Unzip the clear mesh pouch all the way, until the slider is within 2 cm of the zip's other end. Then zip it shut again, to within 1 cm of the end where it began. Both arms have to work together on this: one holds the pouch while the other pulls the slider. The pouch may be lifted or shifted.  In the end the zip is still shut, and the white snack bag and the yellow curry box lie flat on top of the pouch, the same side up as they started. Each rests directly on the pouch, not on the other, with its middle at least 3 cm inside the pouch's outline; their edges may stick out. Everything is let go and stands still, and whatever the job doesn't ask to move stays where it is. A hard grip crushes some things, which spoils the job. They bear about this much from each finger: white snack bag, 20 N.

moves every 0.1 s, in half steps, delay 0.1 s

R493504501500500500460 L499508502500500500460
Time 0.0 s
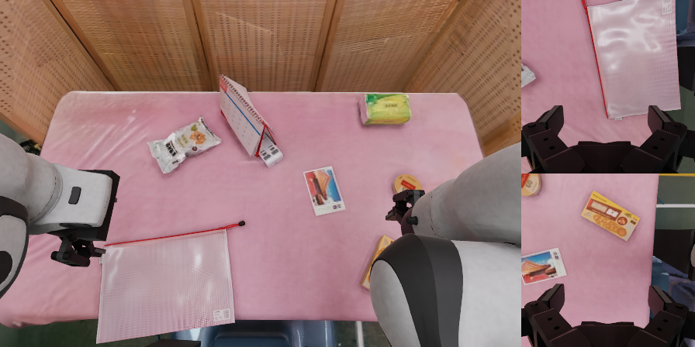C568 R560633272501600500497500400085e554548154 L432631279500600501498501400085e430547160

R487508504500498500460 L500516504499502497460
R469520507500498500460 L500536509500502496460
R452532511500496500460 L499556515499504493460
R429548515500496500461 L500586522498508490460
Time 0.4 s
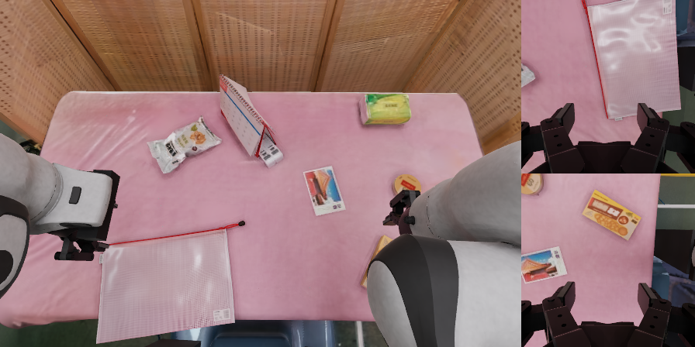C568 R558633272501600500498500400055e555547155 L432633279500600501498501400055e430546162

R415562517497496501470 L501608528498510486460
R398576519497494501478 L505632534498512483460
R385586521497494501487 L507648538497512480464
R374594525497494501500 L508660540495514479473
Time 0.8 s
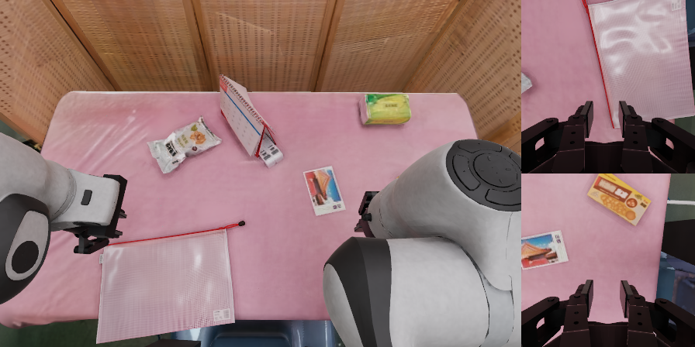C568 R544641276501600501502501400025e555545161 L431648283507600501493501400018e429543172

R369598527497494501500 L509668543495514479482
R366600527497494501500 L506666544495514479491
R365600529497492501500 L503664542496514482500
R364598531496492500500 L500650538497512485500
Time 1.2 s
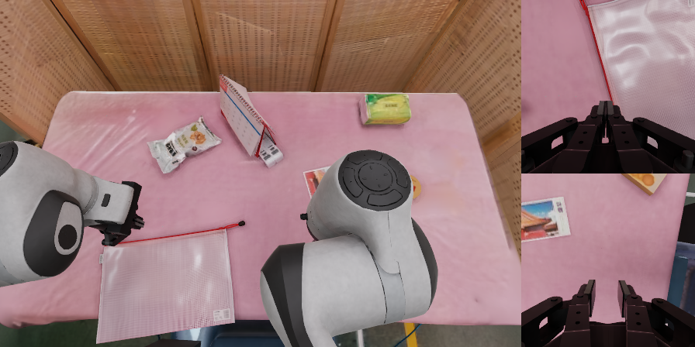C568 R528652279501600502507502400025e554541172 L432667287517599499488501401001e427540190

R363594535495492502500 L498636539498512487500
R361594538495494502500 L497612537497510492499
R361596543495494502500 L496594534498510495499
R362598544496492500500 L497568528499508497499
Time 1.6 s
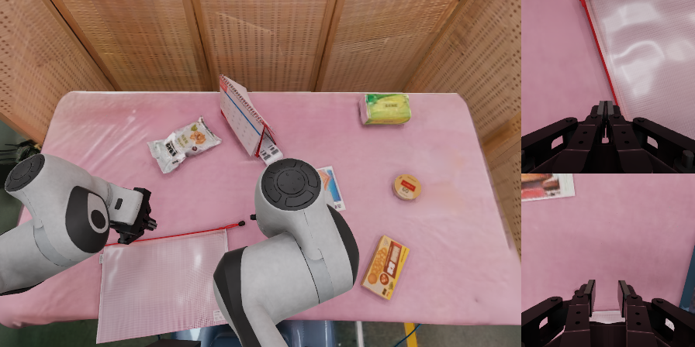C568 R508665282500600502511502401025e549540190 L432685290524597496483500401001e429541211

R362600544496492500500 L497550523499506497499
R369602540496492500500 L498532517
R376604539497492501500 L500520513
R391598536497492501500 L501514512
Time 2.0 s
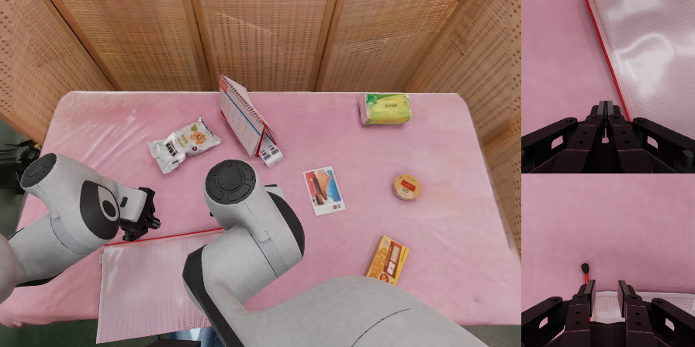C568 R487679287500600501517501401025e543544212 L432692292525597494481499402001e431544220

R405590532497494501500 L503510508
R425576527 L501510507
R441564526498496499500 L502510505
R464550522 L500508504
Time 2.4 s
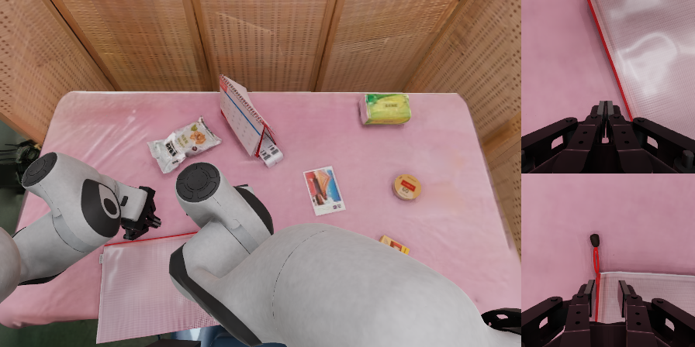C568 R475689290499600500520500402025e538550226 L432692293526596494481499402001e431544222

R479538518 L499506502
R490526515
R494516511
R498512508
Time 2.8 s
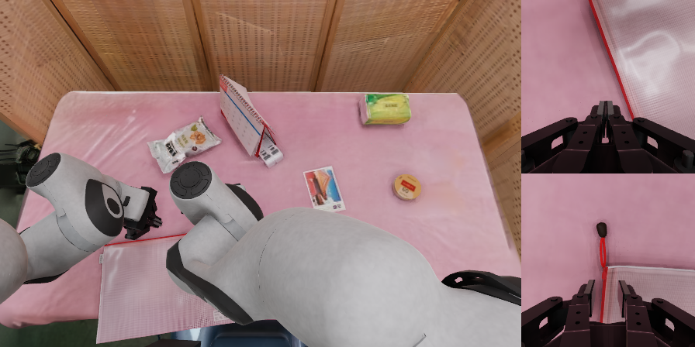C568 R472693291499600499521499402025e536553231 L432693293525597494480499402001e431544223

R499508506
R500508504
R498508504
R498508504
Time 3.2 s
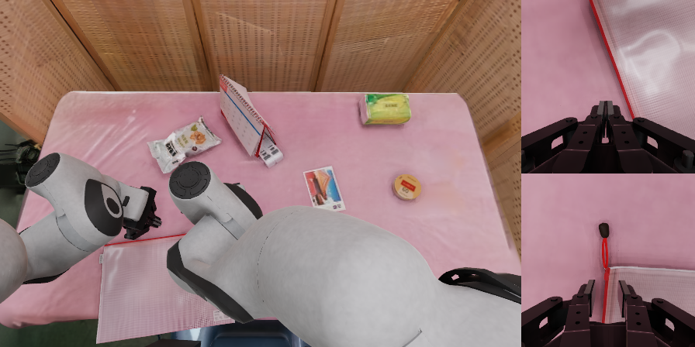C568 R472693292500600500521500402025e536554232 L432693293525597494480499402001e431544223

R499506502
hold
hold
hold
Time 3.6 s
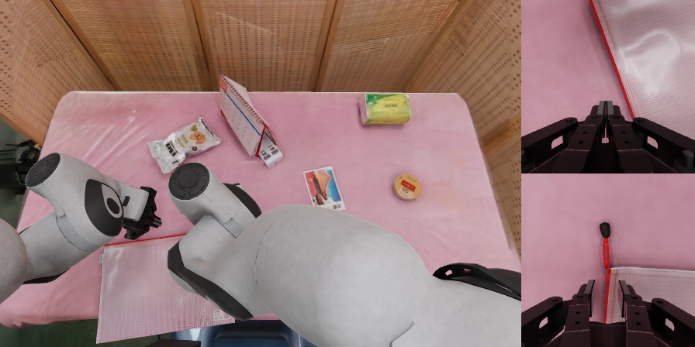C568 R472695292500600500521500402025e535555233 L432693293525597494480499402001e431544223

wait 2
R501508498
R503516499
R503530499
R504540497
R504542497
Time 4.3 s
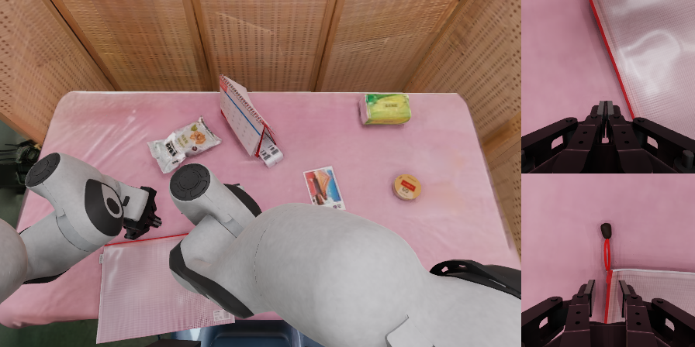C568 R472696293500600500521500402025e535555233 L432693293525597494480499402001e431544223

R502538496
R501530498
R497524501
R497520501
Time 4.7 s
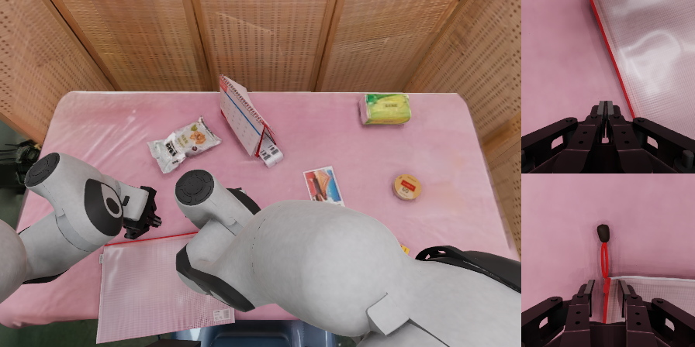C568 R473702292500600500521500402025e533558236 L432693293525597495480500402001e431544223

R496520503
R499520502
R499516502
R499512502
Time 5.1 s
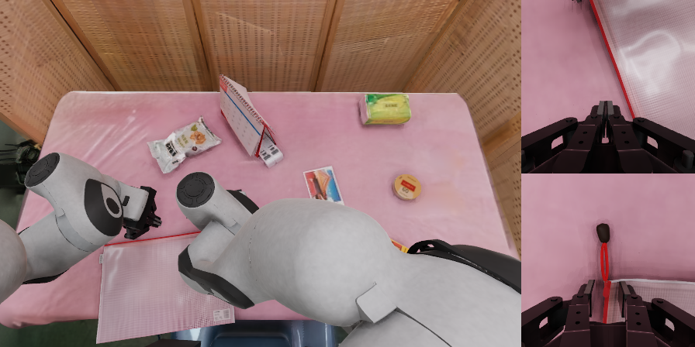C568 R473704292500600500521500402025e532559238 L432693293525597494480500402001e431544223

R499510502
R499510502
R499510502
R499510502
R499510502
R499510502
R499510502
R499510502
R499510502
R499510502
R499510502
R499510502
R499502502500498500475
R499496502500498500475
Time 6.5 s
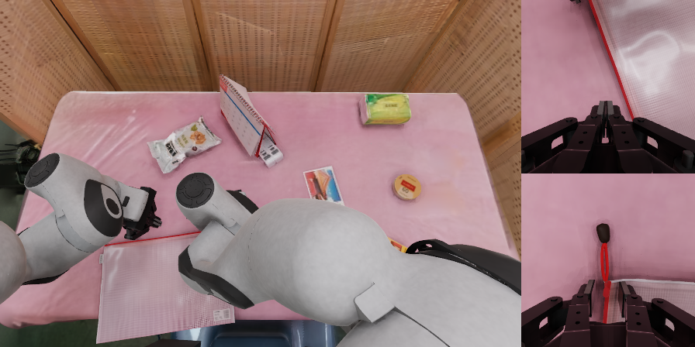C568 R473704292500600500521500402022e532559238 L432693293525597494480500402001e431544222

R500496500500498500478
R503498499500500500487
R503498499500500500492
R503498499500500500492
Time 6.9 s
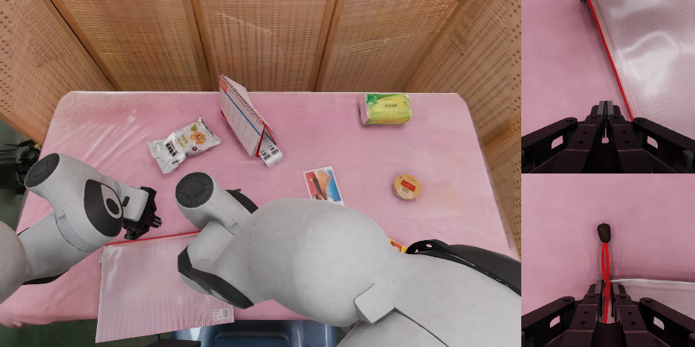C568 R472704292500600500521500402008e532559238 L432693293525597494480500402001e431544222

R503498499500500500492
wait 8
R503498499
R503496499
R505494498
R510492498498502499492
R519490499498508499492
R530488498498512499492
R548486494498520499492
R560486488498526499492 L502500501
R575486482500534500492 L507502504
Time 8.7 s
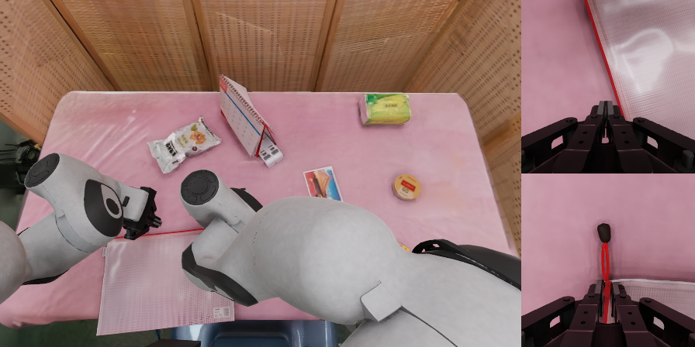C568 R476704294501600501516500401008e533559237 L432693293525597494480500402001e431544222

R584486478499540502492 L512504504
R589486472499544502492 L520508508
R591486468497546501492 L530510511
R590486466497546501492 L539514516
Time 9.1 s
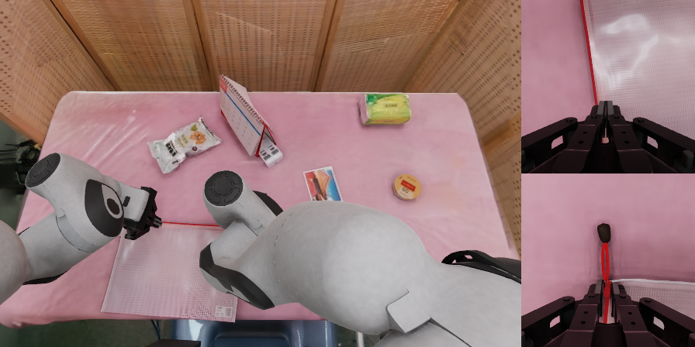C568 R489704293500600501495501400008e537556235 L433693293525597494480499402001e432544222

R586486464499548502492 L542518519
R583484462500548500492 L542522524
R579484460500550500492 L540524527
R574484457500550500492 L538526531
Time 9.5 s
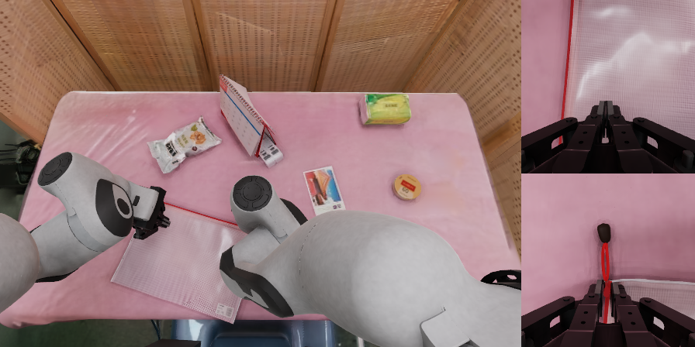C568 R501704290501600500473501404008e540553231 L439693293527596493480499402001e433545223

R569484459499550502492 L535528532
R564484459499552502492 L535528532
R561484462499552502492 L535530532
R553484462499550502492 L535530532
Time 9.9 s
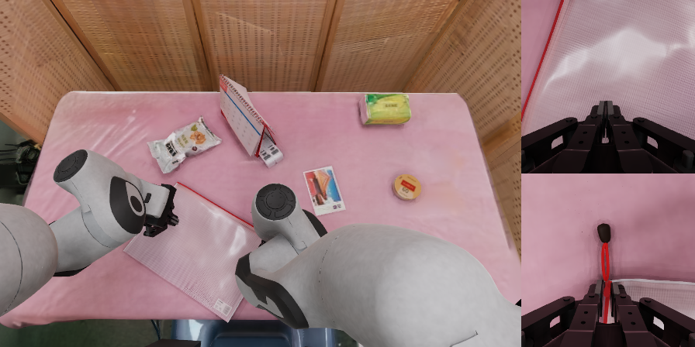C568 R510704286501600500450500413008e543550228 L444695295527596493479499402001e435546226

R548484464502548501492 L535532532
R540484467502542501492 L530536529
R532484469502536501492 L525540526
R519484476501526503492 L515536523
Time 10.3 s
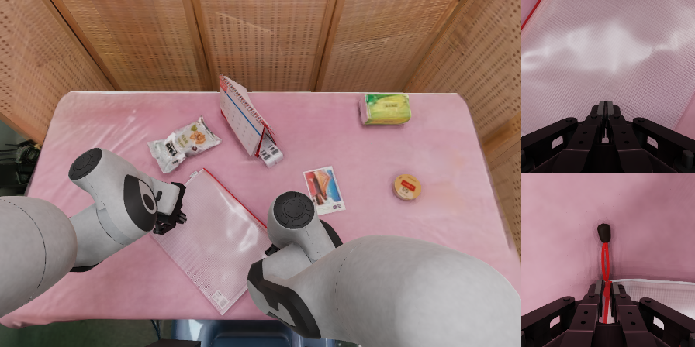C568 R517704283501600500435500424008e544549226 L448697297527596493480498402001e437547229

R510484480501518503492 L510536521
R505484487502514501492 L505536521
R506484489502512501492 L504536518
R505484491502510501492 L504532518
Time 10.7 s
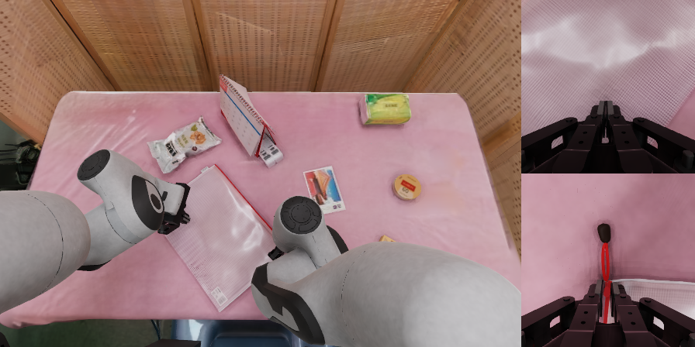C568 R519704281501600499428500431008e545548225 L449701297526596493481498402001e438549232

R502484492502508501492 L502534517
R499484493 L501534519506502501499
R497486492 L501530519506502501499
R497486492 L500526518
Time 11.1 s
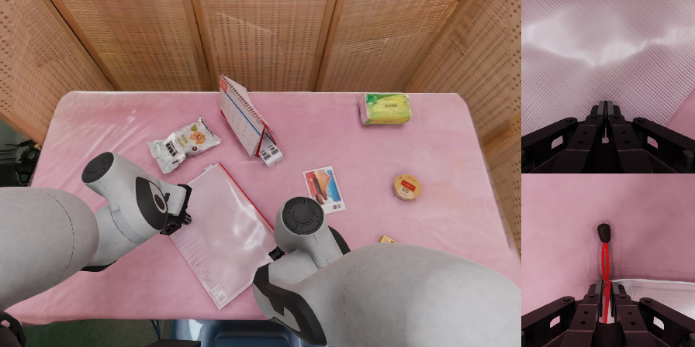C568 R519704281501600499427500432008e545548224 L449703297526596493481498402001e439550234

R497486492 L500522518
R497486494 L500518518
R498488495 L500516518
R497492496 L501518516
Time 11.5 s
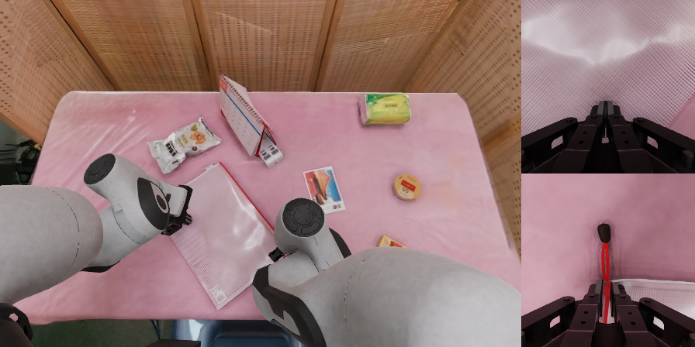C568 R519703280501600500426500433008e545547223 L449704298526596494481498402001e439551235

R498494499 L500518513
L499518511
L497518510
L497518510
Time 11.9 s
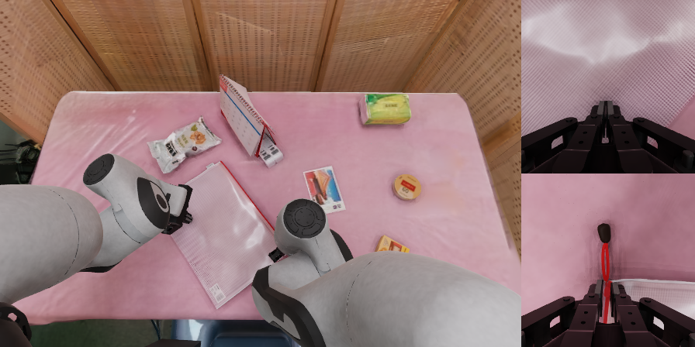C568 R519702280500600501425501434008e545547222 L449704298527596495481500402001e439551235

L497518510
L497518510
L498518508
L498518508
L498518508
L498518508
L498518508
L498518508
L498518508
R499502502 L498518508
R498502504 L498518508
R495502506 L498518508
R492502512 L498518508
R484502521 L498518508
R477502531 L498518508
R468502544 L499518506
R458504555 L499518506
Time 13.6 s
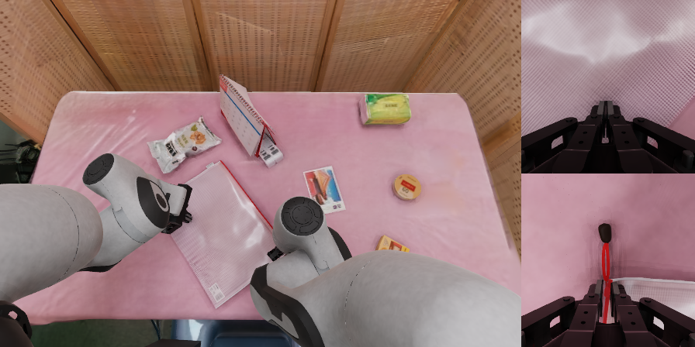C568 R518701281501600500426500433008e545547222 L449704299527596495481500402001e439551235

R449508564 L500518504
R443510570 L501520503
R439512574 L502520501
R436514575 L502520501
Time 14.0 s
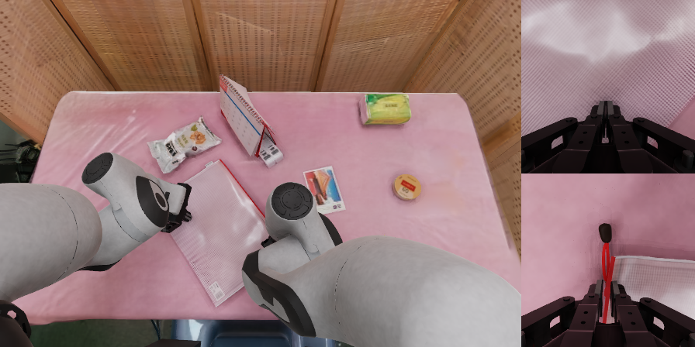C568 R514700288501600500426501432008e543548224 L449703300527596496481501402001e438551235

R435514577 L503520499
R435514577 L503520499
R435514577 L503520499
R435514577 L503520499
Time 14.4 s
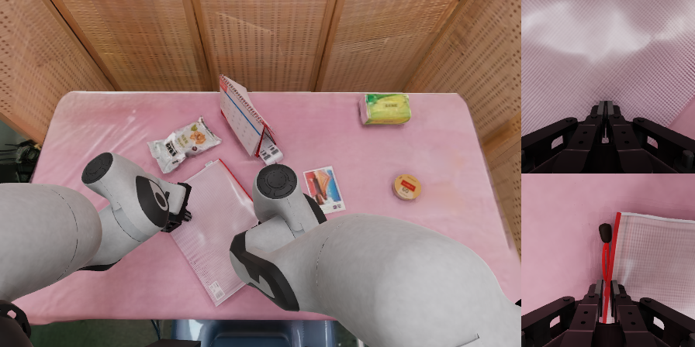C568 R507700296501600500427500432008e541551229 L449703300526596496481501402001e438551235

R435514577 L504520497
R435516577 L504520497
R435516577 L504522497
R435516577 L504522497
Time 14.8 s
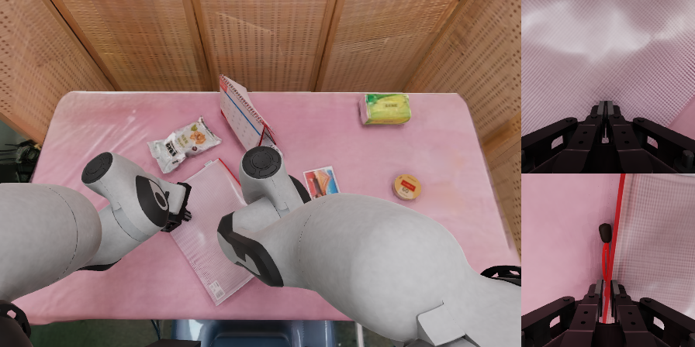C568 R501700305500600500427500431008e538555234 L449703300526596496481501402001e438551235

R435516577 L504522497
R435516577 L505522496
R435516577 L505522496
R435516577 L505522496
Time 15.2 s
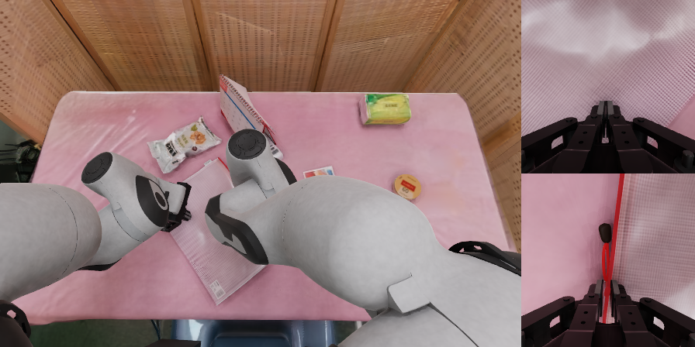C568 R493700315500600500427500431008e535559239 L449703300526596496481501402001e438551235

R435518577500506500492 L505522494
R436518575500506500492 L505522494
R436520575500506500492 L506522492
R438520576500508500492 L506522492
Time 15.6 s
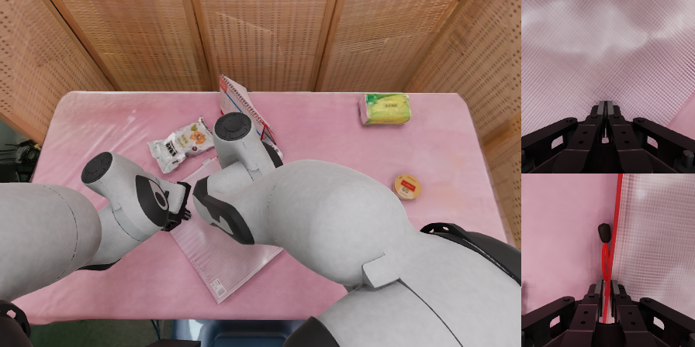C568 R486699324500600500428500431008e532564243 L448703301526597497481502402001e438551235

R438522576498508499492 L507522490
R441524575498508499492 L507522490
R441524575500508500492 L507522490
R444526572500508500492 L507522490
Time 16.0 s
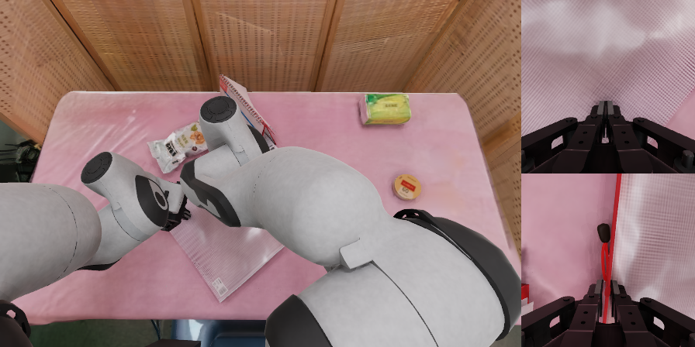C568 R479699332500600500429500430008e529570248 L448703301526597497482502402001e438551235

R455526560500510500492 L507522490
R462526557500510500492 L507522490
R468526549500510500492 L507522490
R472526546500510500492 L507522490
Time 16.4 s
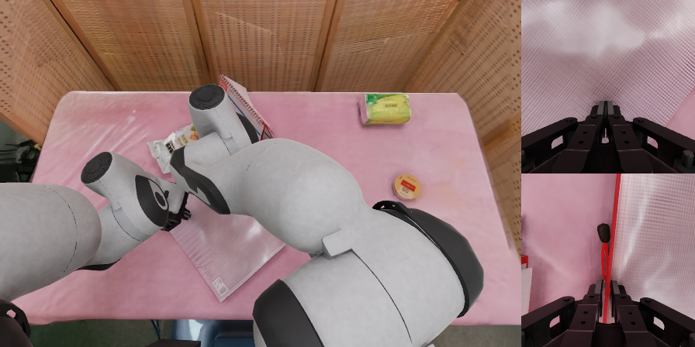C568 R474699337500600500429500430008e527575250 L448703301526597497482502402001e438551235

R477526540500510500492 L507522490
R482526535500510500492 L507522490
R482526534500510500492 L507522490
R485526533500510500492 L507522490
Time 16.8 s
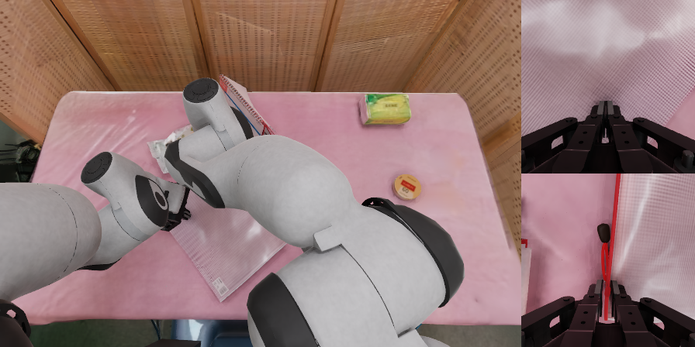C568 R471699341500600500429500430008e525578252 L448703301526597497482502402001e438551235

R486524531500510500492 L507522490
R490524528500510500492 L507522490
R491524527500510500492 L507522490
R492524523500510500492 L507522490
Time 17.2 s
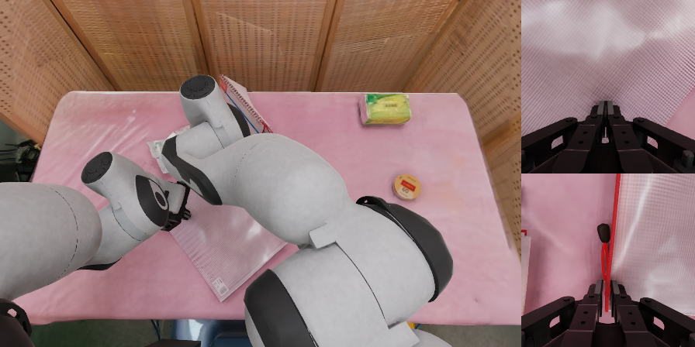C568 R470699343500600499429500430008e524581253 L448703301526597497481502402001e438551235

R496524521500510500492 L507522490
R497522519500510500492 L507522490
R498522517500510500492 L507522490
R501522516500510500492 L507522490
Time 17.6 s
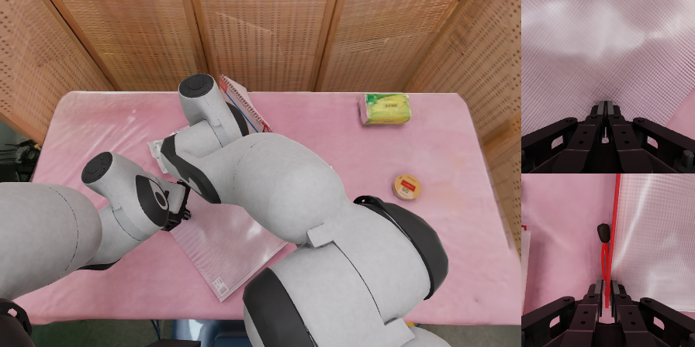C568 R469700344500600499429500430008e524582254 L448703301526597497481502402001e438551235

R501522516500510500492 L507522490
R502520514500510500492 L507520490
R502518513501508498492 L507520490
R504512509 L506518489
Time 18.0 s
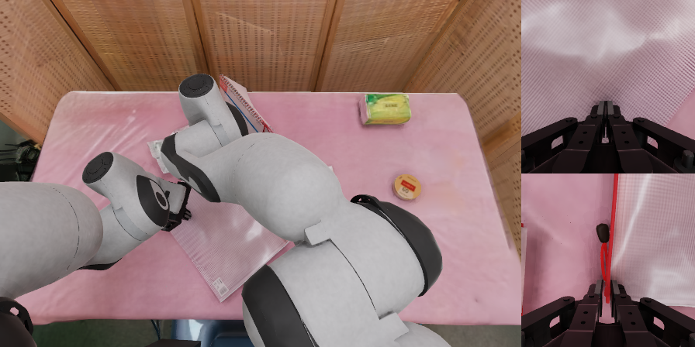C568 R469702345500600499427499432008e523584255 L449704301526597496481501402001e439551236

R504504505 L505518491
R505500503 L504516493
R504496500 L502514492
R504494500 L502514492
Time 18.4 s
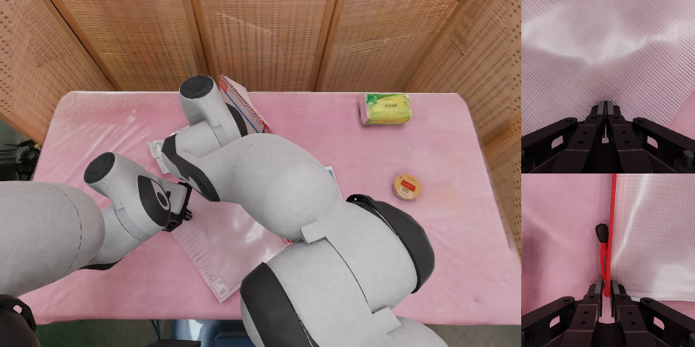C568 R468703346500600500426500433008e523585255 L449704301526596496481501402001e439551236

R504494500 L502514492
R504494500 L502514492
R504496500 L502514492
R503496499 L500514491
R503496499 L500514491
R503496499 L500514491
R503496499 L500514491
R504496497 L500514491
R505496494 L500514491
R508496488 L500514491
R514496482 L500514491
R522496471 L500514491
R529496461 L498514490
R536496449 L497514492
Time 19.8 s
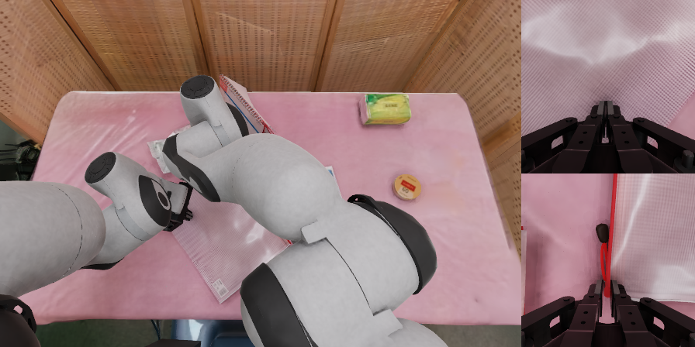C568 R470703345501600499425500433008e523584255 L449704301526596496481501402001e439551236

R543496439 L497514492
R549496431 L497514492
R553496424 L497514492
R555496420 L497514492
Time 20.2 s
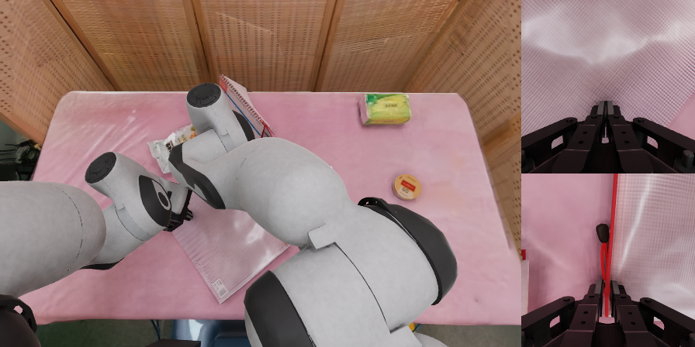C568 R474703340502600500425501434008e525579252 L450704301526596496481501402001e439551236

R557496417 L496514491
R556496414 L496514491
R556496414 L496514491
R554496413 L496514491
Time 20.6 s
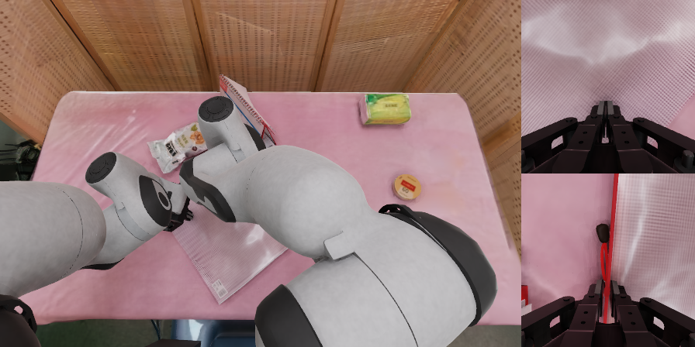C568 R482703330502600500425501434008e528571248 L450704301526596496480501402001e439551236

R554496413 L495514493
R553494415 L495514493
R553494415 L495514493
R553494415 L497514494
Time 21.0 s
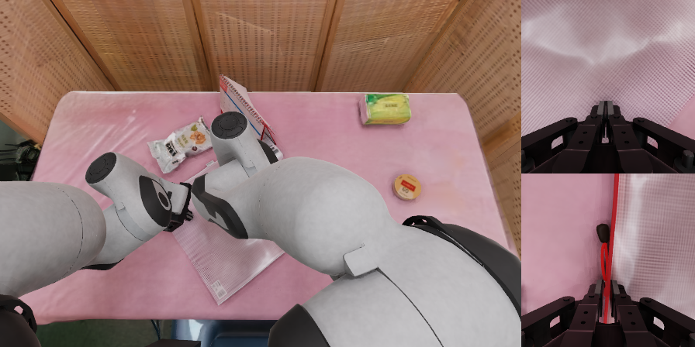C568 R488703323502600499424501435008e531566244 L450704300526596496480501402001e439551236

R552494417 L497514494
R550494416501496503492 L497514494
R550492416501496503492 L497514494
R551492418503494504492 L497514494
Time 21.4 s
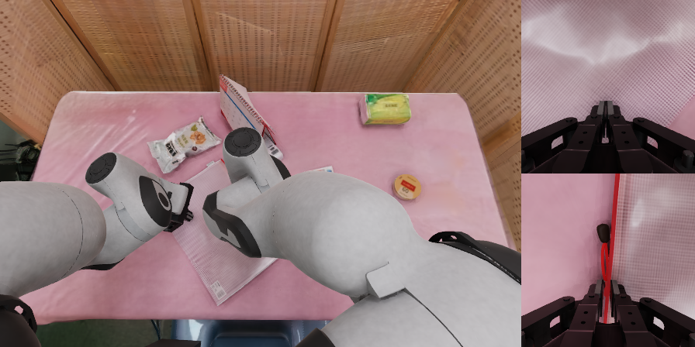C568 R496703312502600499424501435008e534560239 L450704300526596496480501402001e439551236

R551492418503494504492 L496514495
R551492418503494504492 L496514495
R550492420503494504492 L496512495
R550490420503496504492 L496512495
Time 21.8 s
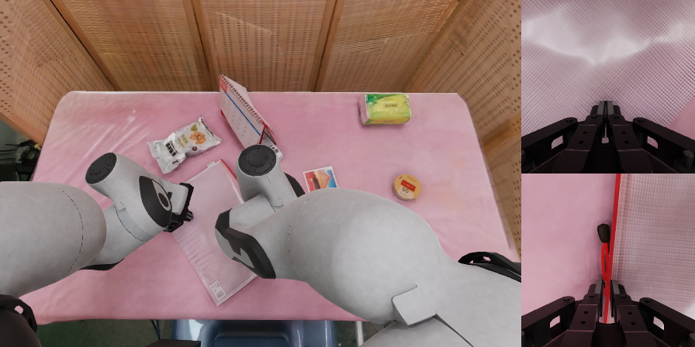C568 R502703304502600499424501435008e536556235 L450704300526596496480501402001e439551236

R550490422503496504492 L496512495
R550490422503496504492 L496512495
R550490422503494504492 L496512495
R548490426503494504492 L496512495
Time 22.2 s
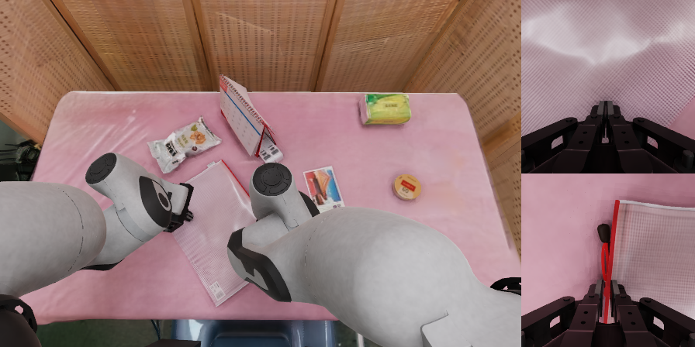C568 R509703294502600499424501435008e539552230 L450705300526596496480501402001e439551236

R544490433503494504492 L496512495
R536490444503494504492 L496512495
R529490452503494504492 L496512495
R523490460503494504492 L496512495
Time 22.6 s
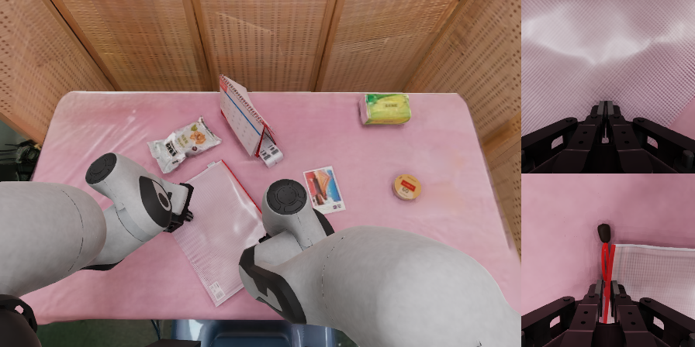C568 R514703287502600499424501435008e542550227 L450705300526596496480501402001e439551236

R520490465503494504492 L496512495
R516490470503494504492 L496512495
R515490472503494504492 L496512495
R514490473503494504492 L496512495
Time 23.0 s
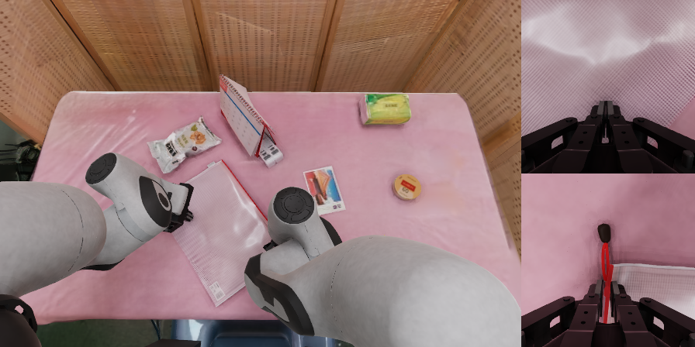C568 R517703283502600498424500435008e543548225 L450705300526596496481501402001e439551236

R513490475503494504492 L496512495
R508490480504494505492 L496512495
R507492481504496505492 L496512495
R505492487504496505492 L496512495
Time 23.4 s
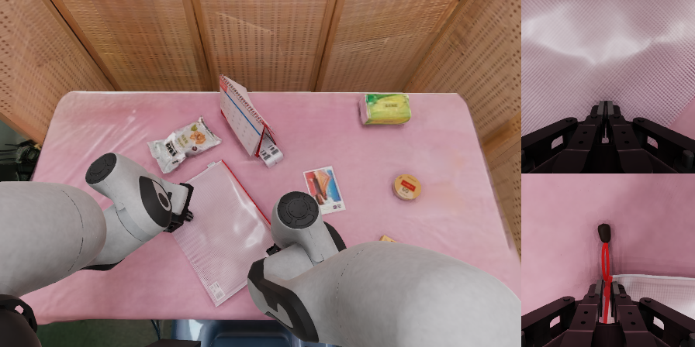C568 R518703282502600498424500435008e543548224 L450705300526596496481501402001e439551236

R501492489504494505492 L496512495
R500492491504494505492 L496512495
R499492493504494505492 L496512495
R499492493504494505492 L496512495
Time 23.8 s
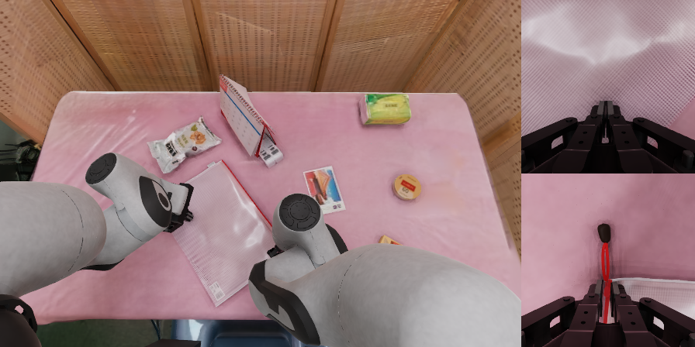C568 R519703281502600498424500435008e544547223 L450705300526596496481501402001e439551236

R499492493503496504492 L496512495
R498492495 L496512495
R498492495 L496512495
R499494497 L496512495
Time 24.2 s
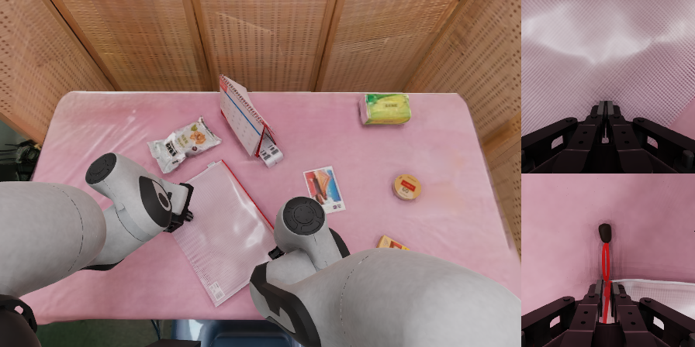C568 R519702280500600500425500434008e544547222 L450704300526596496481501402001e439551236

R499496497 L496512495
L496514495
L496514495
L496514495
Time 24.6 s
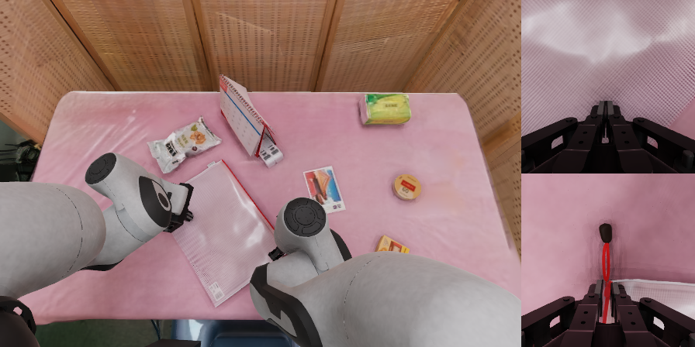C568 R519702280500600500425500433008e545547222 L450704300526596496481501402001e439551236

L496514495
R500502500498500499540 L496514495
R500502500498500499540 L496514495
R500496500498500499540 L496514495
R503492499498502499540 L496510498
